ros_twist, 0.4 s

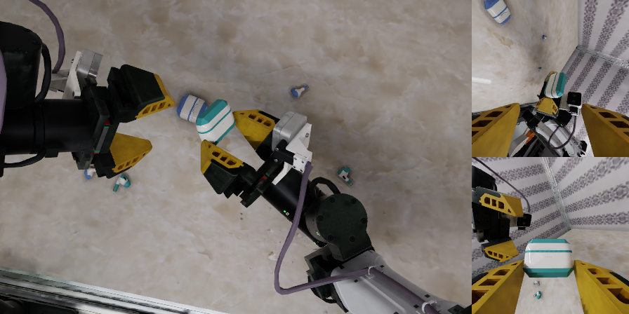R 313 23 203, 50 86 11, 82 -42 -40, 59. L 296 103 247, 35 -74 -57, 53 -35 77, 75. Camera 154 -24 769, 23 4 -97, 19 -98 0

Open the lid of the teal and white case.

right_twist: {linear: {x: -0.013, y: 0.012, z: -0.042}, angular: {x: -0.36, y: -0.57, z: 0.11}}
right_gripper: {position: 0.019}
left_twist: {linear: {x: -0.010, y: -0.044, z: -0.011}, angular: {x: 0.42, y: 0.49, z: 0.25}}
left_gripper: {position: 0.076}
